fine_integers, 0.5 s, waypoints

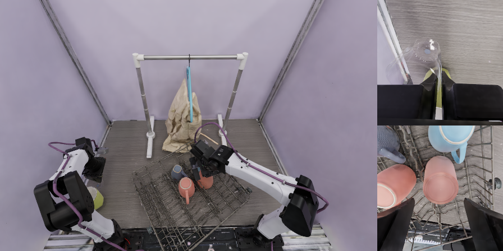R 244 -93 154, 43 5 -90, 27 -96 7, 88. L 260 451 85, 15 10 -98, 0 -100 -10, 7. Camera -90 10 851, 68 -3 -73, -4 -100 0
24418,-9257,15436,30210,4420,6994,8816,26021,45078,8518,-30364,168,-2270,677

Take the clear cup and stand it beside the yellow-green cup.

26176,-9226,10102,30378,4314,7364,8896,26211,45242,7268,-30191,58,-2112,0
